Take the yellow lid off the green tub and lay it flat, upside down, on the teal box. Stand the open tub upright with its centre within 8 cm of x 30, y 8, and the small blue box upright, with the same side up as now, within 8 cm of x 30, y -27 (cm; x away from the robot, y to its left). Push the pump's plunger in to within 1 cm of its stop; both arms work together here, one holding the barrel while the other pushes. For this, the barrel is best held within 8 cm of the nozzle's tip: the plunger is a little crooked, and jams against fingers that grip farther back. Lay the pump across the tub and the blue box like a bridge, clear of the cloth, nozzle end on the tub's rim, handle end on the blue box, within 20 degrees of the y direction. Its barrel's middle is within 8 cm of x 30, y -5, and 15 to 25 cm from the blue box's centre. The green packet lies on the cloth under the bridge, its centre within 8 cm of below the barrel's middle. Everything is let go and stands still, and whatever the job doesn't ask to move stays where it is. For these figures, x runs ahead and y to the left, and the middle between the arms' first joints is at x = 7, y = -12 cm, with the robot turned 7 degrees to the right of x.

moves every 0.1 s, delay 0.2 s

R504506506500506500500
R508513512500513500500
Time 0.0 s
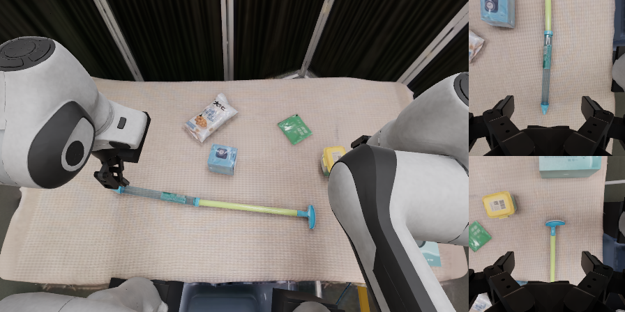C568 R563641292499600501490501400085e551557174 L441645304501600496488496401085e427557190

R515525523499525500500
R520537532498534500500
R523547539497540501500
R523552543497543501500
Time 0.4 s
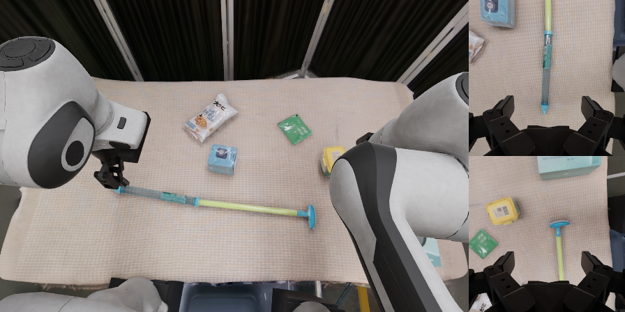C568 R566643296500600503476503403085e551556177 L441645304501600496488496401085e427557190

R523553545497545502500
R522552546497545502500
R521553545497546502500
R521553545497546502500
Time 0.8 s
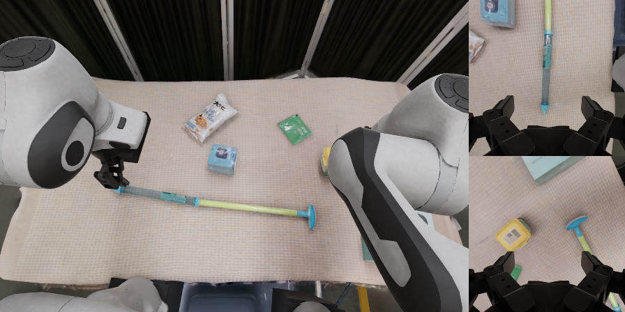C568 R573656306501600503438503421085e550551194 L441645304501600496488496401085e427557190

R520555543497545502500
R520555542497544502500
R517549536497538501500
R515543531498531501500
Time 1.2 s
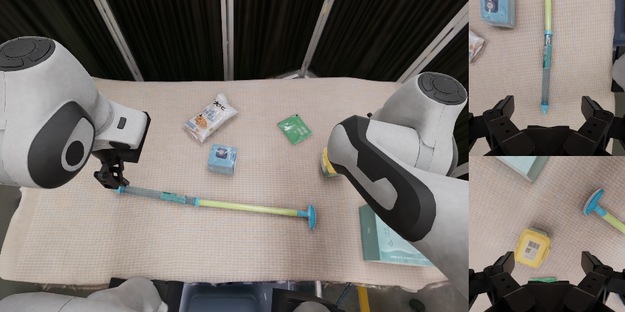C568 R579670317500600502410501457085e554549214 L441645304501600496488496401085e427557190

R510529522498520500500
R506518515499511500500
R503509509499505499500
R502504506499503499500
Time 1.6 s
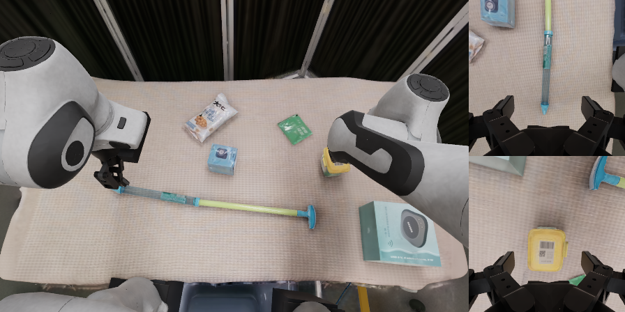C568 R583681324499600500401499485085e560551229 L441645304501600496488496401085e427557190

R502503504
R501504503
R501505502
R501505501
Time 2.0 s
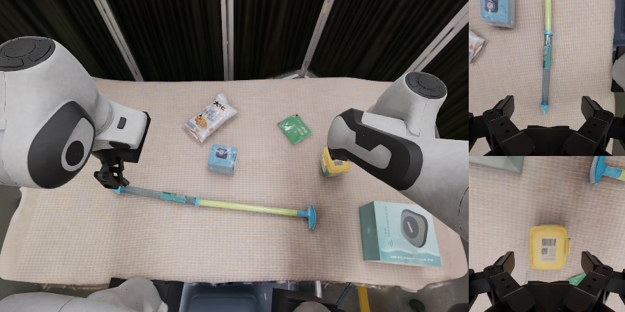C568 R584681325500600501401500488085e560552231 L441645304501600496488496401085e427557190

R501503500
hold
hold
hold
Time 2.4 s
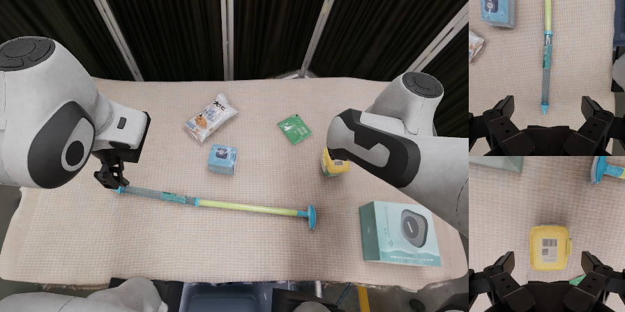C568 R584683326500600499401500488085e561552232 L441645304501600496488496401085e427557190

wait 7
R500507495
R500515491
R500523490
R501529491
R501532495
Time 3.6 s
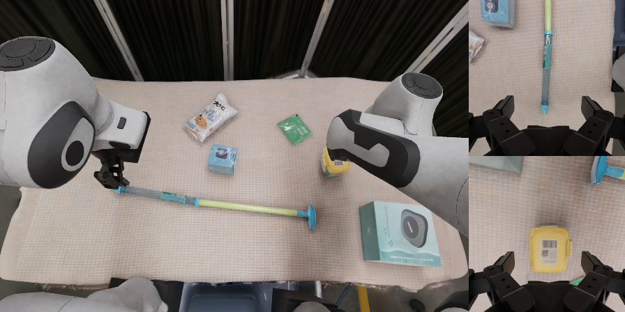C568 R584684325500600499401500488085e561552233 L441645304501600496488496401085e427557190

R502533498
R502533500
R502533501
R502533500
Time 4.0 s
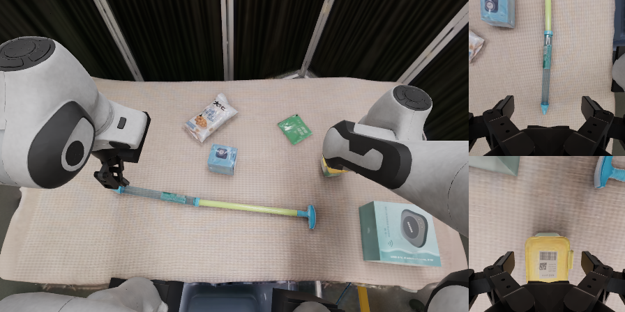C568 R583691323500600498401499488085e563554236 L441645304501600496488496401085e427557190

R502532498
R502524499
R502516499
R502509501
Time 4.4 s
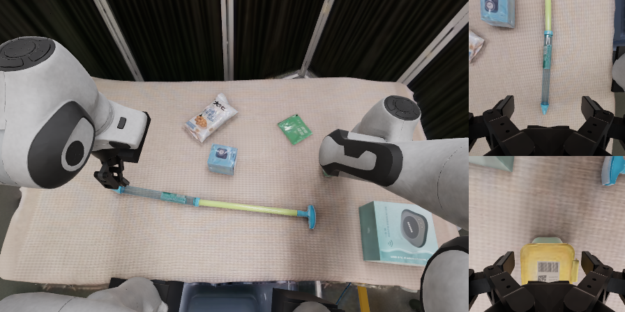C568 R583699322499600498401499488085e565556241 L441645304501600496488496401085e427557190

R502505501
R502503501
R502503501
R501504500
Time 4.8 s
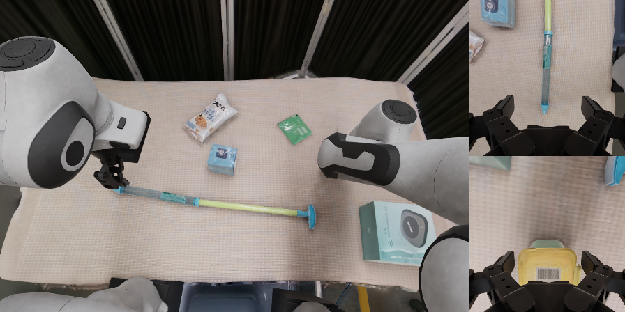C568 R583701322499600498401499488085e566557243 L441645304501600496488496401085e427557190

R500504499
R499503499
hold
hold
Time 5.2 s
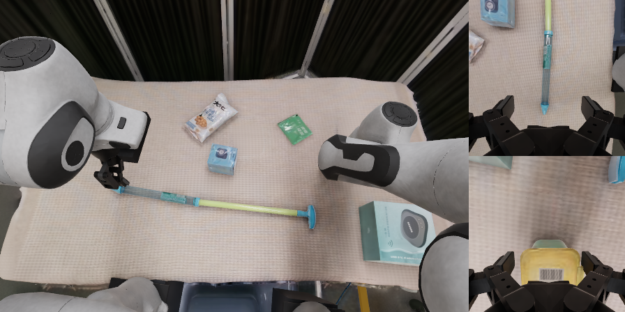C568 R584702322500600499401500488085e566557244 L441645304501600496488496401085e427557190

hold
hold
hold
R500499501500501500460
R500499501500501500460
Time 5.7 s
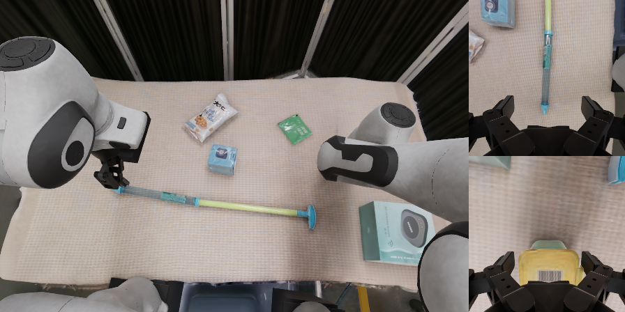C568 R584703322500600499401500488085e566557244 L441645304501600496488496401085e427557190

R500499501500500500460
R500499501500500500460
R500499500500500500460
R500499500500500500460
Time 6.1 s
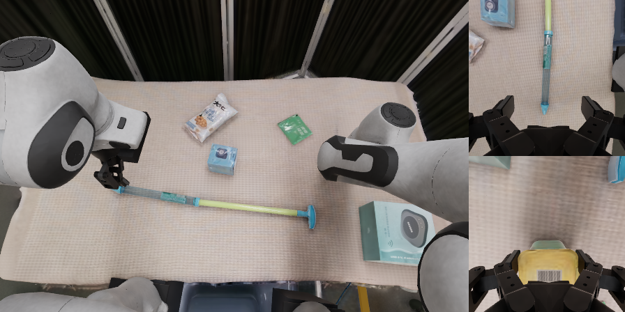C568 R584702322500600499401500489069e566557244 L441645304501600496488496401085e427557190

R500499500500500500460
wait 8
R500487500 L507500502500499496500
R500475500 L514501505500499493500
R500452500500490500490 L524501509500498487500
R499433499500479501490 L531502512499498483500
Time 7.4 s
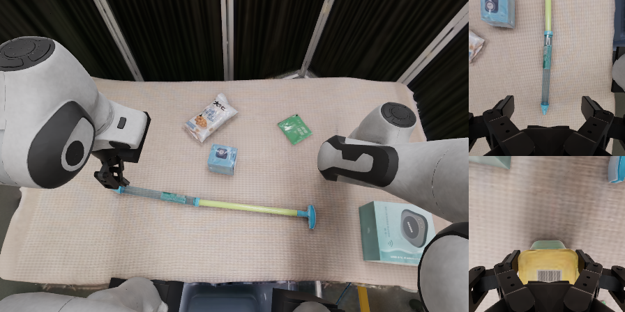C568 R584702323500600500401500489069e565557243 L442645304502600496488496401085e427557190

R492420498500469501490 L538503515499499479500
R486414496500463501490 L543504518499499477500
R468423495500460502490 L547505520498498475500
R452434494499459502490 L549505521498498474500
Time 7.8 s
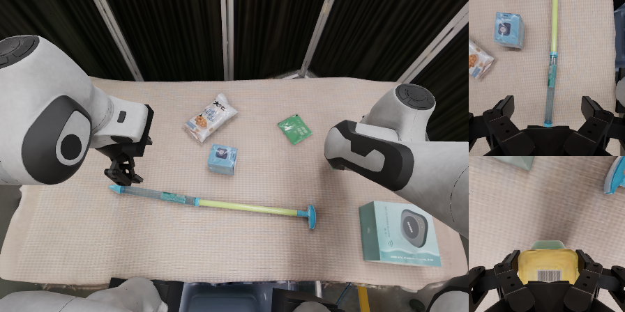C568 R584685324501600500405501470069e561553233 L451645306518598497491499400085e425556192

R434451494499459502490 L549505523498498473500
R423462494499459502490 L549505523499498473500
R419469494498459502490 L549506524499498473500
R419471494498459502490 L549506523499498474500
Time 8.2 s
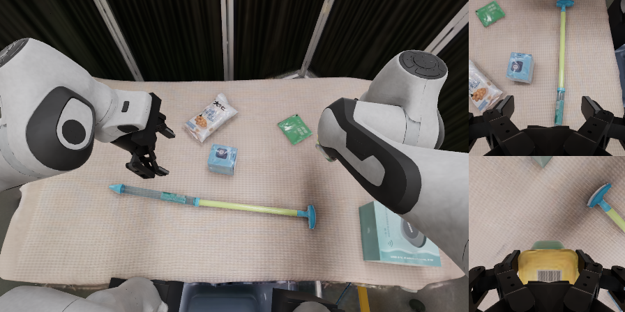C568 R571666324502600501423502436069e554549219 L465645311544590498494500400085e421554199

R420471495498460502490 L547506523499498475500
R421470496498460502490 L546506524499498476500
R423470497498461502490 L541506523500498478500
R425470497498462502490 L537507522500498480500
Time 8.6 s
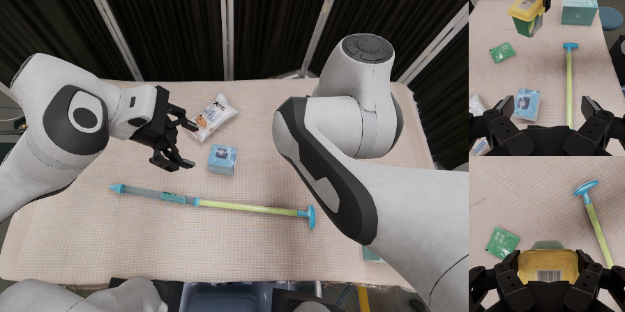C568 R546657324502600501455502411069e551549212 L480645316567574498498500400085e419551208

R437475498498468503490 L531507520500498483500
R449480498497473503490 L527507518500499486500
R470488498497482502490 L525510513500500491500
R485495499497489502490 L524512509500501495500
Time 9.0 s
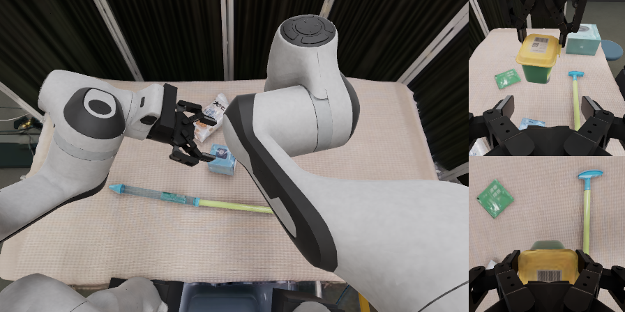C568 R525649323502600502488502401069e549549211 L490645320581558500501500400085e420550218

R494499500497494502490 L525515506500501497500
R497502500497496502490 L526517506
R498502499497497502490 L526519506
R498502499497497502490 L527521506
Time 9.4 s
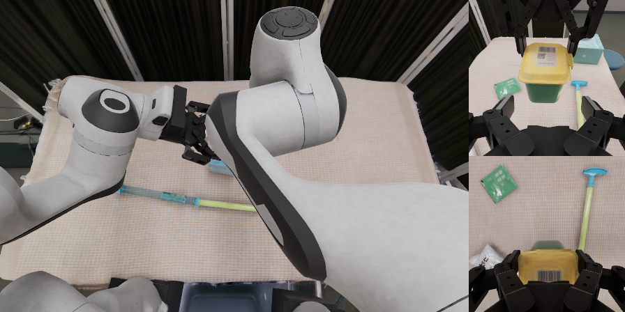C568 R520646323502600503498503400069e549549210 L497647322585553500501499400085e423549224

R498501500497498502490 L526522506
R498500501498499502490 L526522506
R499500502 L518517506
L511513506
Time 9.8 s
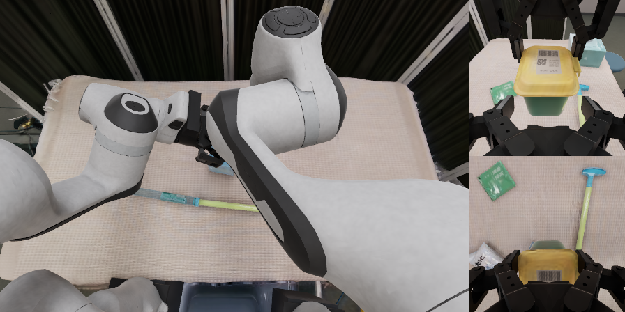C568 R519647323501600500500500400069e549549211 L504651322585552500501499400085e426549229

L506509506
L503506506
L503505505
L503505505
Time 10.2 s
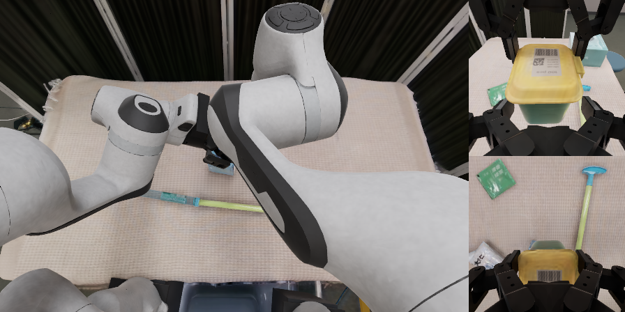C568 R519647323500600500500500400069e549549212 L507654322585553499500498400085e429549231

L503506504
L502505502
L502503501
hold
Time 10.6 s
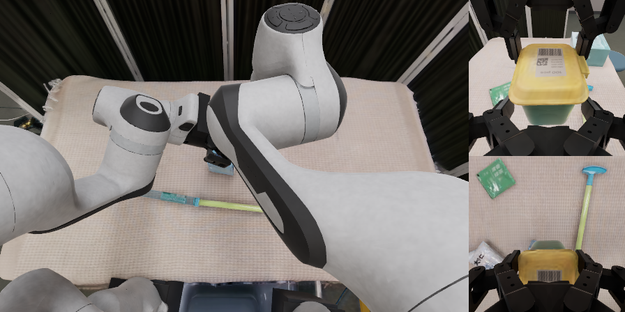C568 R519647323500600500500500400069e548549212 L508654323585553500501499400085e429549232

hold
hold
hold
hold
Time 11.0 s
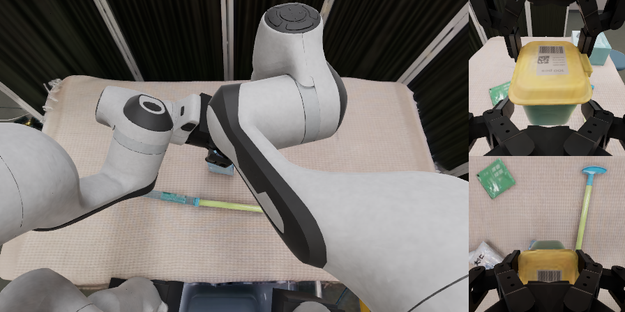C568 R519647323500600500500500400069e548549212 L508655323585553500500500400085e430549233

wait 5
L499499499500500500460
L499499499500500500460
L499499499500500500460
L499499499500500500460
L499499499500500500460
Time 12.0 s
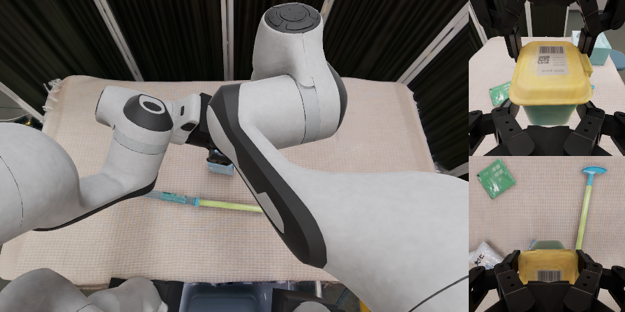C568 R519647323500600500500500400069e548549212 L508655323585553500500500400068e430549233

R499501498 L499499500500500500460
R500501498 L499499500500500500460
R500501498 L499499500500500500460
R500501498
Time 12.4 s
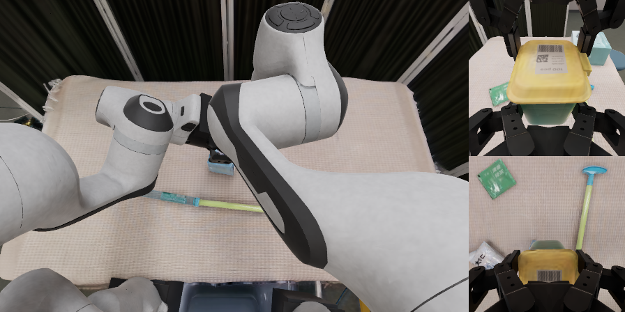C568 R519646324500600500500500400069e548549212 L508655323585553500500500400056e430549233

R500501498
R500501498
R500501498
R500501498
R500501498
R500501498
R500501498
R500501498
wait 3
R500501500500499500516
R500501500500499500516
R500501500500499500516
R500500501500499500510
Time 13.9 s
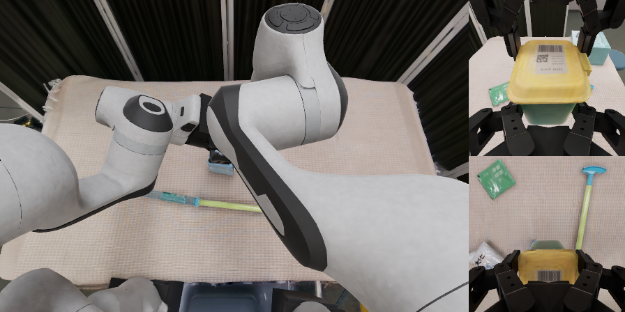C568 R519646323500600500500500400072e548549211 L508655323585553500500500400056e430549233

R500498504
R501497505
R501497505
R501498505
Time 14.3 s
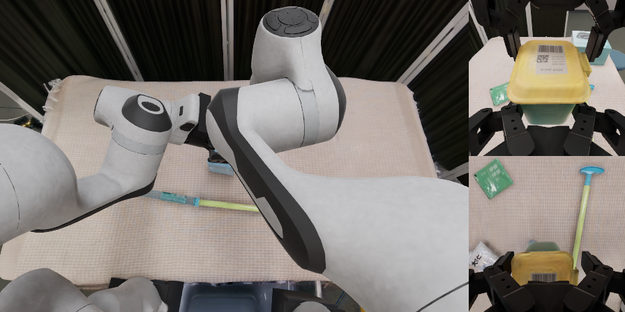C568 R519647322500600499500499400085e548549211 L508655323585553500501500400056e430549233

R501498505
R501498504
R501498504
R500499503
R500500503
hold
R500500501500500505500 L501500499500500498490
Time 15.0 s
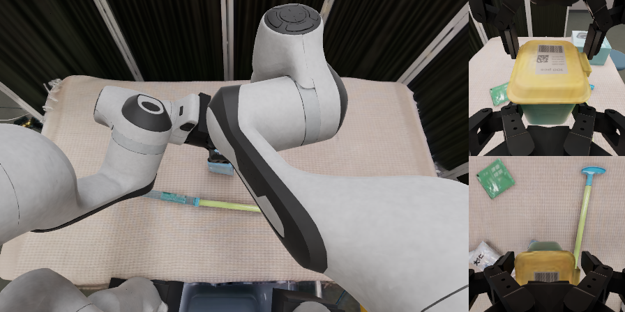C568 R519646323500600500501500400085e549549211 L508655323585553500501500400056e430549233

R500500501500500510500 L501500499500500496490
R498498501500501517500 L501500500500500493490
R498497500500501522500 L501500499500500490490
R498497498500501527500 L500501500501501488490
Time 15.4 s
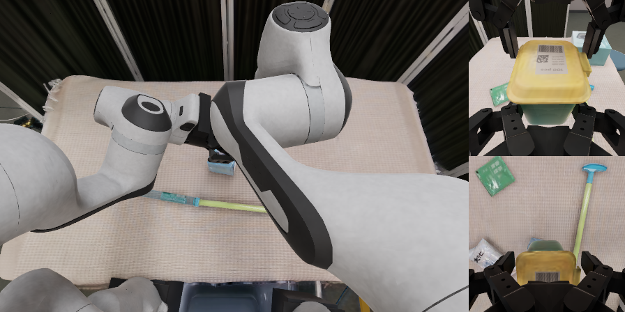C568 R519646323495600499501499400085e549549211 L508655323585553501501500400056e430549233

R497497497501501530500 L499503500502501486490
R495496495501501532500 L499504499502501485490
R493495494501500534500 L499504499502501485490
R490494492500500536500 L499504499502500484490
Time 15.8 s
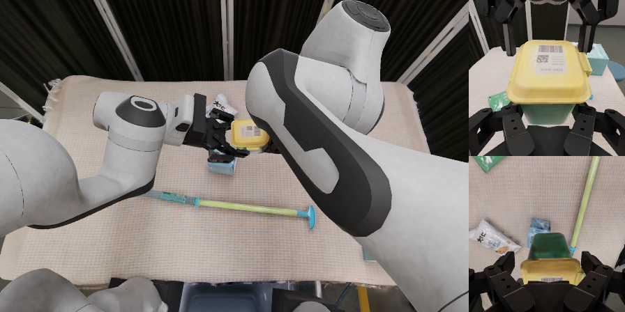C568 R519644325468595499501499400085e551549211 L508653323590544500501498400056e431550235

R488494492500500537500 L500503499502500483490
R487495493499500538500 L499503499503500483490
R486496495499499539500 L499503500503500483490
R484499497499499538500 L499503500503499483490
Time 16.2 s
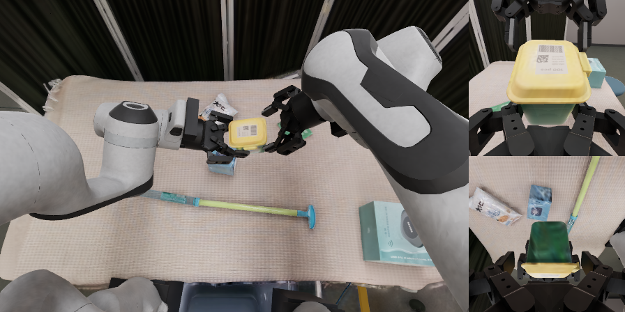C568 R518641324436577500500500400085e554549212 L509653323595530499500497400056e433551240

R484500499499499538500 L499503501503499484490
R484502500498500536500 L499503501503499484490
R485502501498500535500 L499503502503499485490
R486503501498500532500 L498503503503499486490
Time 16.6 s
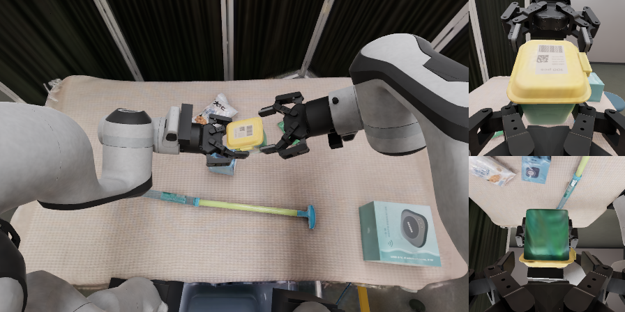C568 R514638323411546500501501400085e557550219 L509653323599515499499497400056e436552246

R488503501499500530500 L498503504503499487490
R490503501499500525500 L499502505503498489490
R492503501499500522500 L499502505503498490490
R494503502498500515500 L500502505504498493490
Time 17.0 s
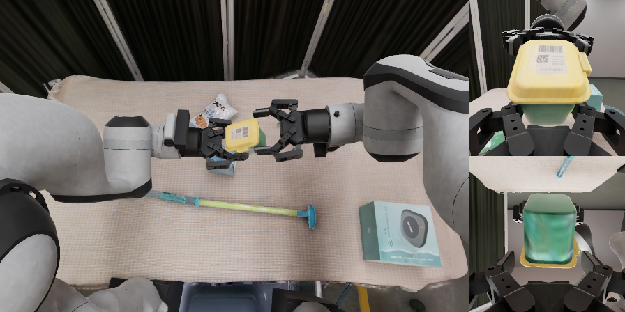C568 R510638323401516499501501400085e559552231 L508653322600503499499497400056e438554253

R496502502498500509500 L499502505504499495490
R498501503499500505500 L499501505504499496490
R499499503499500503500 L499500505503499497490
R499498502499500503500 L499500504503499497490
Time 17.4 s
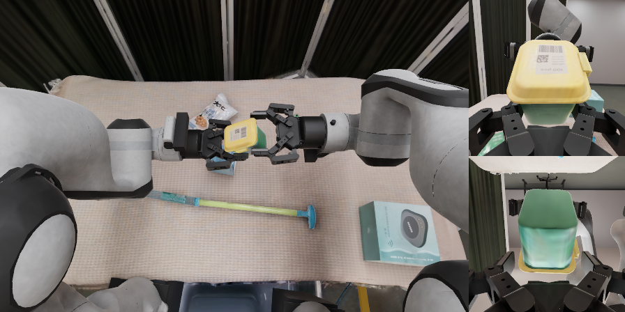C568 R509639322400503500500501400085e560554238 L508654322600497499499497400056e440556256

R499499502499500503500 L499501503502499498490
L500502502
R499502501
R500502501
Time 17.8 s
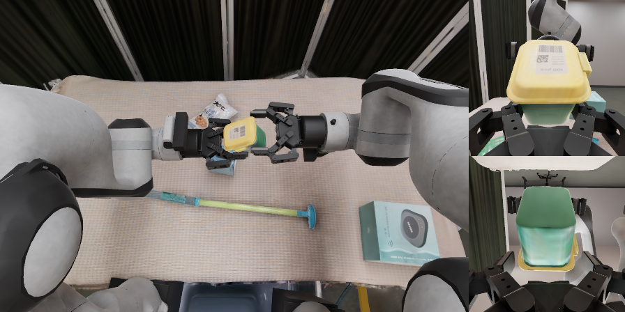C568 R509638323400501500500501400085e560554238 L508654323600495500500499400056e440557257

hold
hold
hold
hold
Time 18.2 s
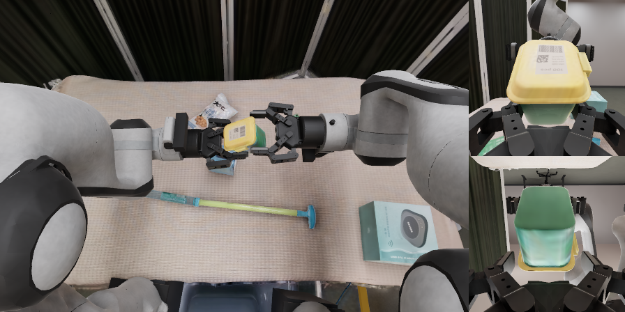C568 R509639323400500500500500400085e560555240 L508654323600495500500500400056e441557258

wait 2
R499500499500500500460
R499500499500500500460
R499500499500500500460
R499500498500500499460
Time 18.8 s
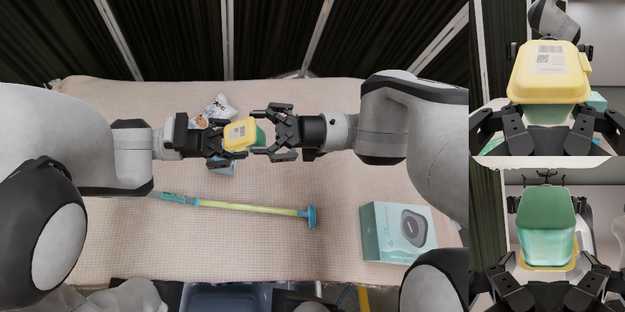C568 R509639323400500500500500400077e560555240 L508654323600495500500500400056e441557258

R499501498500499499460
R499501498500499499460
R499501498500499499460
R499501498
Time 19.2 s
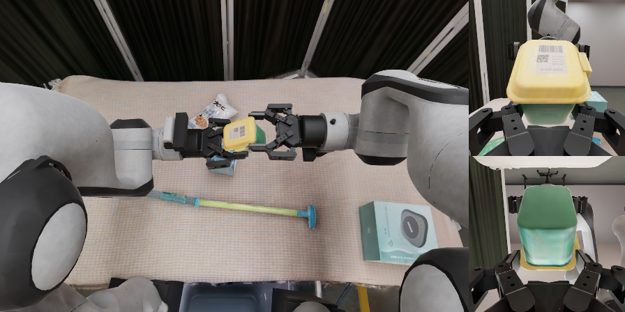C568 R509638324400500500500500400069e560555240 L508654323600495500500500400056e441557258

R499501498
R499501498
R499501498
R499501498
R499501498
R499501498
R499501498
R497498498496502499490
R495496499491505500490
R493493499487508500490
R492490499484511500490
R490487499484512500490
R489485499484512501490
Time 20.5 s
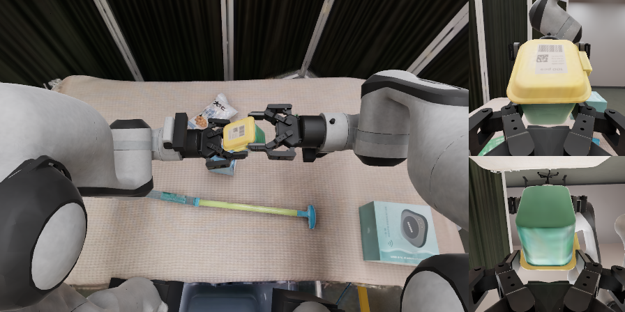C568 R509638324400501502498496400069e560554238 L508654323600495500500499400056e441557258

R487482498487509501490 L502500499
R487482498491507501490 L501500499
R491476500500502501490 L500511499
R493469501506498502490 L499523500501499502490
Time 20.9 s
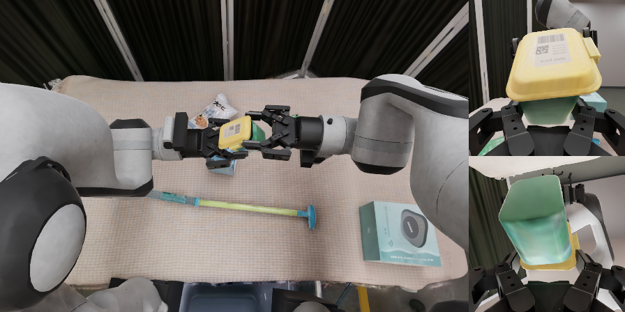C568 R506636323400503508491484402069e559552232 L508654323600495500500499400056e441557258

R511456501500498493490 L487535498501499505490
R530446502493500482490 L475544497501500507490
R553454499485504472490 L460544490500500510490
R569463495482508467490 L448541484500500511490
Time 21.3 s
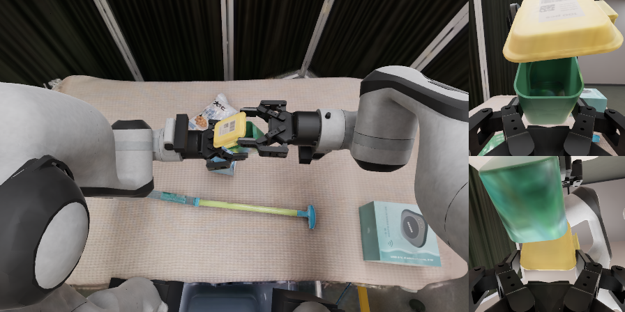C568 R504629322400507505495486401069e558551225 L508657323600497500500499400056e441557259

R577487485480510465490 L442532475501500512490
R579509478478511464490 L440524467501500512490
R578526475477511465490 L442517461501500511490
R577532475477511465490 L444510458501499511490
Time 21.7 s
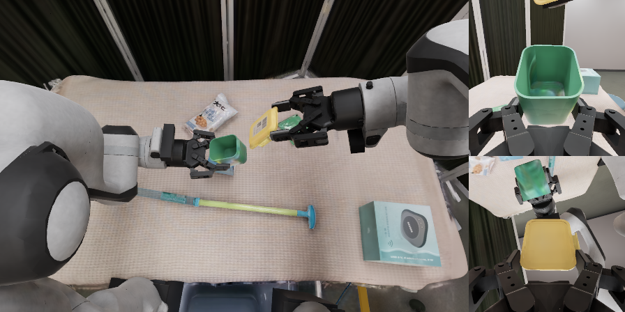C568 R523621319409542502486474404069e558549210 L494669319599510500500499400056e439558261

R576533475477511465490 L445507456502499511490
R576532476478511465490 L446505455502499511490
R575531476478510464490 L447505454502499510490
R574530476479510464490 L447505455502499510490
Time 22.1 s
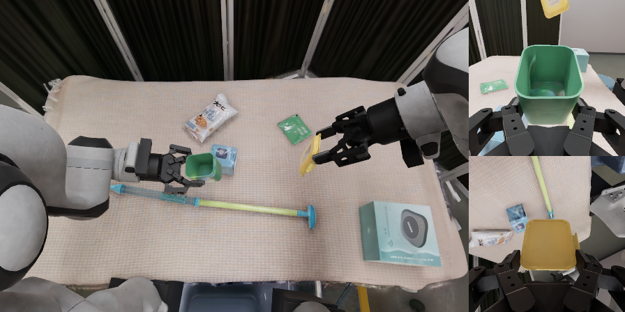C568 R548632309432573494467463413069e557549203 L478675309597524499499498400056e432555254

R574530476479510464490 L448505455502499510490
R574532476479510464490 L448505456501499510490
R574534476479510464490 L449505456501498511490
R574536477479510465490 L450506457500498511490
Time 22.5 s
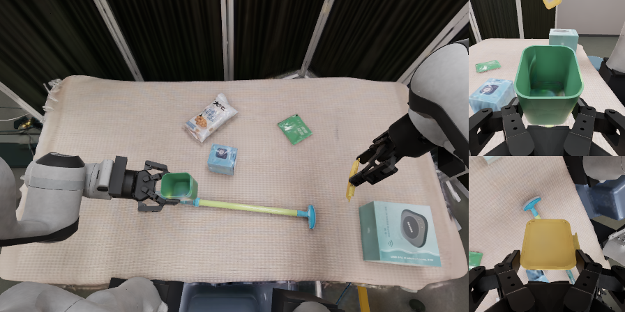C568 R571642299466591478448462424069e555549204 L461678297593536498499500400056e424551242

R574538476479510465490 L453509459500497510490
R574539475479510465490 L455512461500497510490
R572542474479510464490 L465526468499498508490
R569544474480510464490 L474539474499498505490
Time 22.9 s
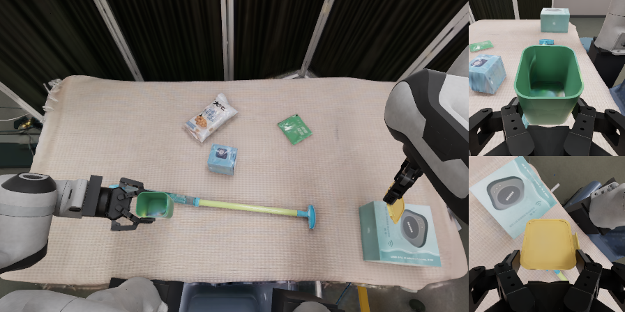C568 R595650289501591459430471434069e556549211 L445682285588548499499501400056e418550229

R553556477481510465490 L486547481499500503490
R538566481481509465490 L491553483498502502490
R520566487485508472490 L494553486497503501490
R509562492489507479490 L493551490497504501490
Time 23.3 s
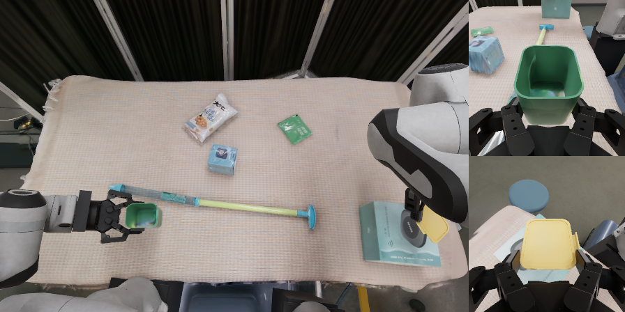C568 R616661281530574440419487443069e561551224 L438689280585552504503503400056e417551232

R503553496494506488490 L493544493497504501490
R502543500498505493490 L494538495497503499490
R502532502500505496490 L496530496498503498490
R501526503501505498490 L497526497499502497490
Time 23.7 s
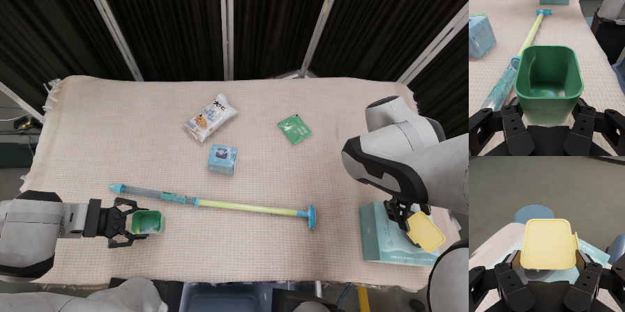C568 R619678278542558430416497446069e566556241 L437701278584555503502501400056e421555253

R501522502501505498490 L498522497499501497490
R501522501501504498490 L498520498499501497490
R501518500501504498490 L498515498500500497490
R501514499501504499490 L498510498500500496490
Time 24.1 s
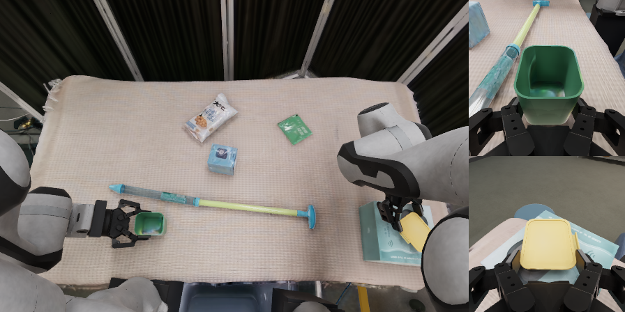C568 R619685278543557430416498447069e568559246 L437708278583556500500500400056e423560264

R501510499501505499490 L498506498500499496490
R501507499502505499490 L499504498501499496490
R501506499502505499490 L499503499501499496490
R501506499502505499490 L500503499501499496490
